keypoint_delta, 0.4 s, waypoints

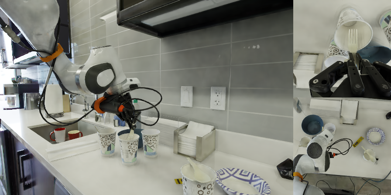R -63 191 688, 25 89 38, -82 -1 57, 12. Camera 345, 0 10 100, 100 1 0

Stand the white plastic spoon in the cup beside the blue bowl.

R486534481502489520522490506
